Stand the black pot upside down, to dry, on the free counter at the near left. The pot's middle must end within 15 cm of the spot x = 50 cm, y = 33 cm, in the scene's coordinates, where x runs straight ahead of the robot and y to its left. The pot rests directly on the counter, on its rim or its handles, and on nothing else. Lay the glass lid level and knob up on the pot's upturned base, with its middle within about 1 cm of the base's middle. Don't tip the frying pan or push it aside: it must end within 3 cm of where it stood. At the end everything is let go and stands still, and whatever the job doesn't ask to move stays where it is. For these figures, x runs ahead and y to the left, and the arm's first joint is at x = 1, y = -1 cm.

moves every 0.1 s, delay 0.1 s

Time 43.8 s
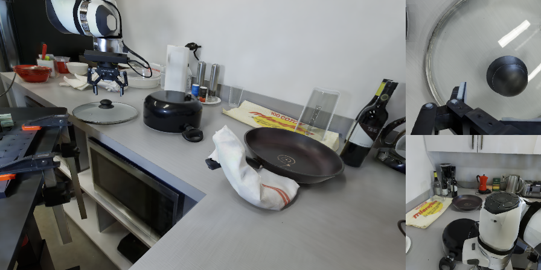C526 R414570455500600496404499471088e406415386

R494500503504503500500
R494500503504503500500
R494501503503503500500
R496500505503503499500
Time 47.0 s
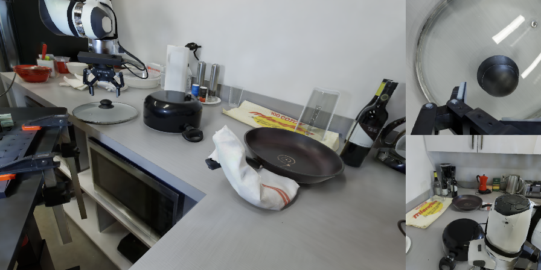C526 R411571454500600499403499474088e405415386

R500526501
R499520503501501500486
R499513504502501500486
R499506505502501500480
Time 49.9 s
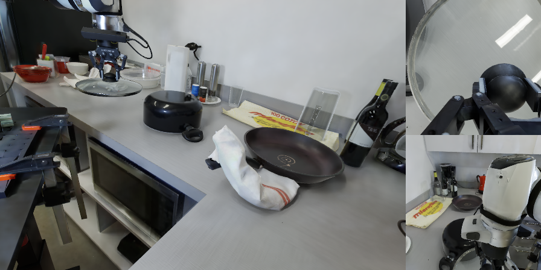C526 R417550457500600502403501476048e400405373

R540469487497497501490
R541476490497497502490
R545479493498497502490
R533482496498497502490
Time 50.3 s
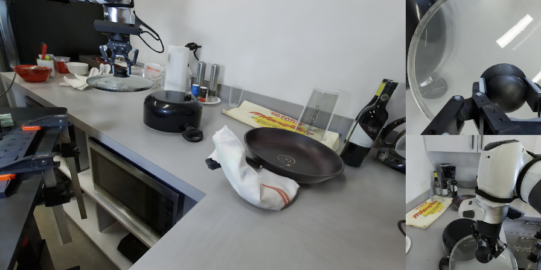C526 R430544454502600501403502476048e400403369

R534485498498497503490
R536488500498497503490
R542490501499497503490
R534492501499498504490
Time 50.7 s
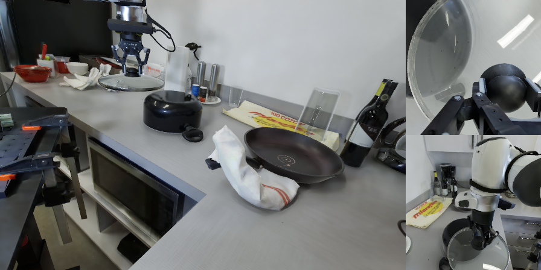C526 R441542453503600501403503476048e402404368

R537493501498498504490
R539493501498497504490
R544491502499497504490
R535490502499497503490
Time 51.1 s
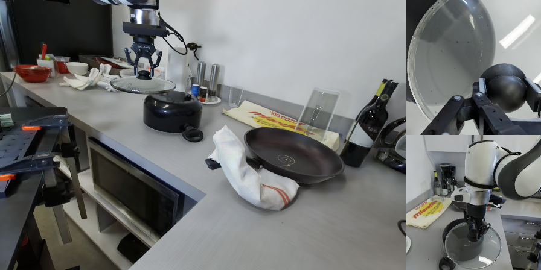C526 R452543452503600501403503477048e407406369

R537492502499497503490
R538493502499497504490
R540493502499497504490
R542496502499497504490
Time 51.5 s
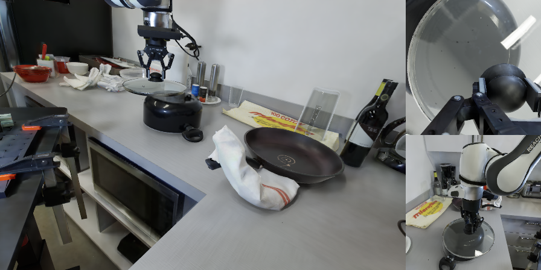C526 R463544452503600501403503477048e412409371

R538498502499497503490
R532499503499497503490
R524498503499496503490
R519498503499496503490
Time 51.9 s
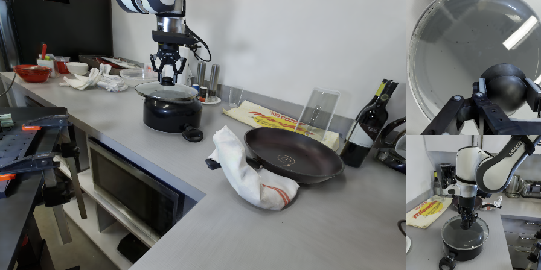C526 R474546452503600501403503477048e417412372

R515497502499496503490
R513496501499496503490
R512495501499496503490
R512495501499497503490
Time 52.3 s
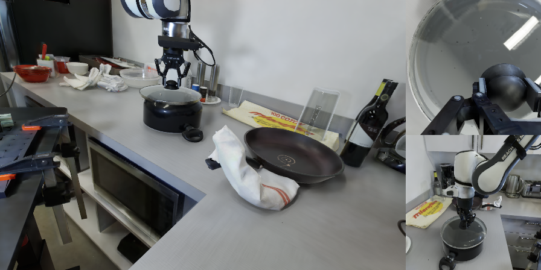C526 R478549452502600501403502477048e420415374

R510493501499497503490
R508494500499497502490
R506495500499496502490
R505493500499496502490
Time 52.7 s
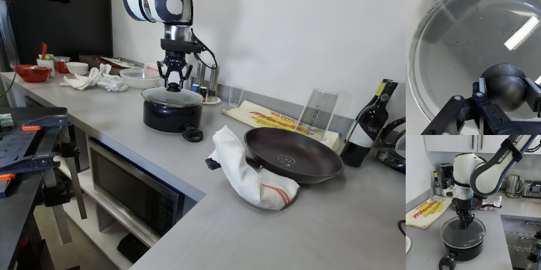C526 R480551452502600501403502477048e422417375

R505491501499496502490
R506489501499496502490
R505488501499496502490
R504488501499496502490
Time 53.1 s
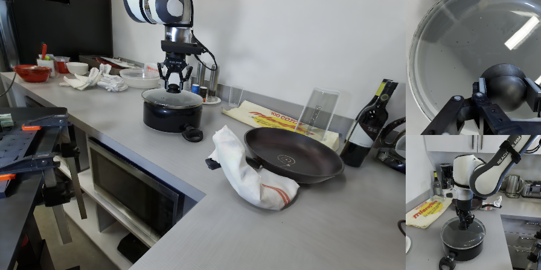C526 R480552452501600501403501477048e422417375

R504488500499496502490
R503489500499497502490
R501492500
R498494500
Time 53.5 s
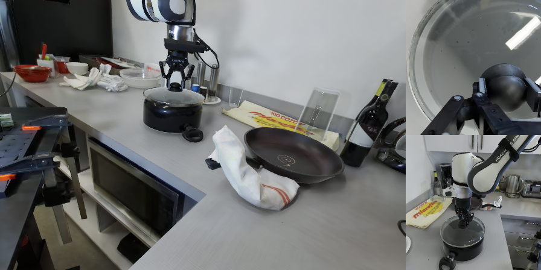C526 R482550452501600499403501474048e422418375

R496497500
R495499500
R496499500
R497499500
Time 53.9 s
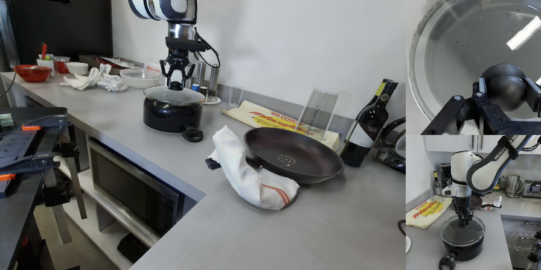C526 R481549453500600499404500473048e423418375

R498499499
R499499498
R499499498
R499499498
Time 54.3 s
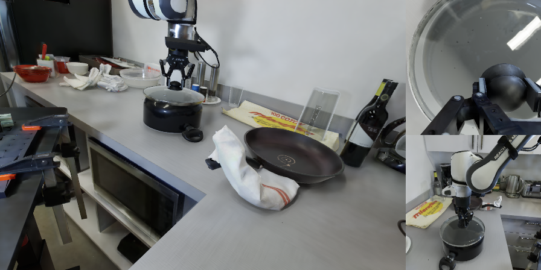C526 R481549453499600500403499474048e423417375

R499499498
R499499498
R499499498
R499499498
R499499498
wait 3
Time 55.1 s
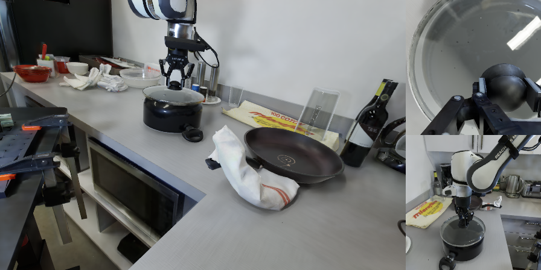C526 R481549452499600499404499474048e422417374

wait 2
R501503501
R502504500
R502507500
R502510501
R502510501
R503511503
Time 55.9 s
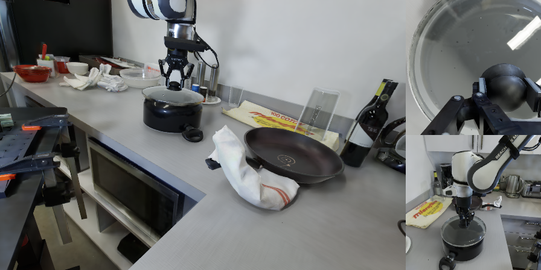C526 R480550451499600499403499474048e422417374

R504510504
R504509505
R504508506
R504508506
R504508506
R504508506
R504508506
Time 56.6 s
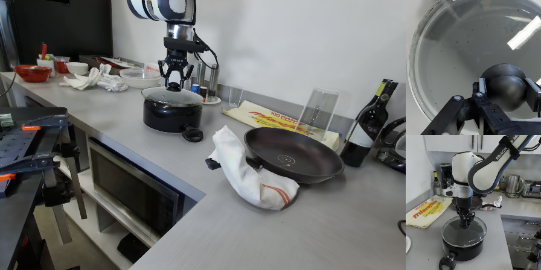C526 R480550451499600499403498474048e422417374

R504507505
R504504504
R504501503
R502500502
